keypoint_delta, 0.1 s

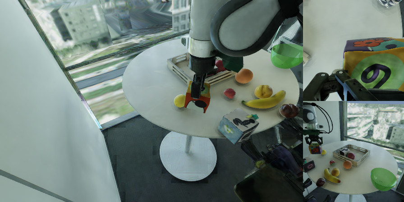R 128 379 399, 1 100 -2, -41 -1 -91, 72. Camera 496, -8 70 71, 99 12 0

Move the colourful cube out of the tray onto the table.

R504525472476499469521501537
